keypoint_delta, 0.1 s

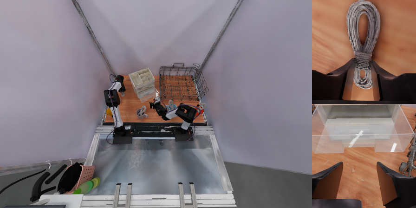R -18 824 466, -45 10 89, 89 0 46, 61. L -411 911 658, -33 86 39, 91 18 37, 29. Camera 936, 2 88 47, 100 -2 0

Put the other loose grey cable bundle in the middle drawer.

R500500500504500502496500498 L499510501471495489524505510
